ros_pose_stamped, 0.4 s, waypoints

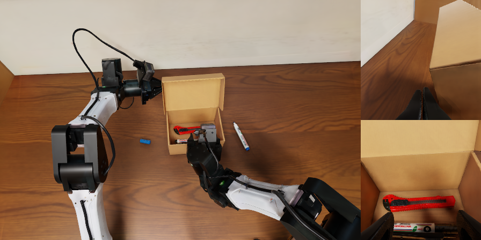R 367 -33 111, 91 5 -41, 4 -100 -3, 55. L 529 74 181, 18 -97 -18, -98 -20 7, 0. Camera 43 31 792, 50 0 -87, -4 -100 -2
right_pose: {position: {x: 0.3669, y: -0.0329, z: 0.1114}, orientation: {x: -0.839, y: -0.010, z: -0.543, w: 0.023}}
right_gripper: {position: 0.0554}
left_pose: {position: {x: 0.5291, y: 0.0744, z: 0.1806}, orientation: {x: 0.609, y: -0.468, z: 0.478, w: 0.427}}
left_gripper: {position: 0.0000}

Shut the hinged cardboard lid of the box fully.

right_pose: {position: {x: 0.3643, y: -0.0378, z: 0.0998}, orientation: {x: -0.849, y: -0.020, z: -0.528, w: 0.014}}
right_gripper: {position: 0.0544}
left_pose: {position: {x: 0.5253, y: 0.0712, z: 0.1987}, orientation: {x: 0.602, y: -0.478, z: 0.486, w: 0.415}}
